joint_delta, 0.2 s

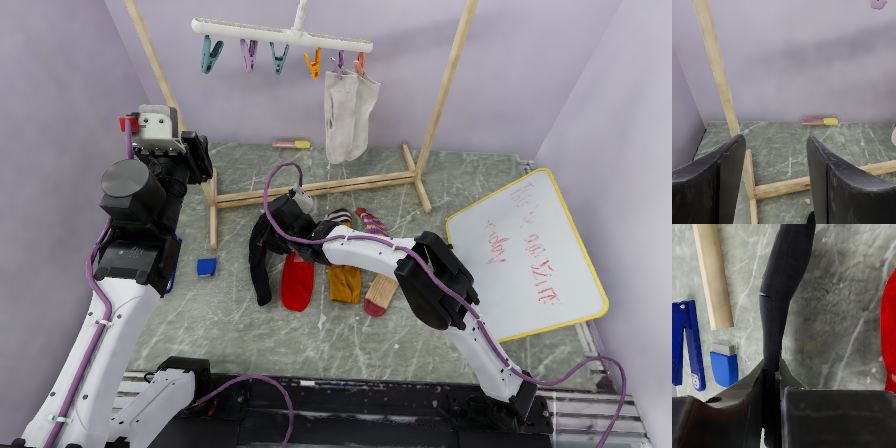R joints 55 137 105 -6 7 63, 356 226 55, 55 57 -61, 4 -75 -66, 6. L joints -2 52 53 6 -4 1, 348 307 385, 99 4 13, 4 -100 0, 47. Camera -126 46 831, 57 0 -82, 4 -100 3

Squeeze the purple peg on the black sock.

R493511511490490508494 L500500500500500500501
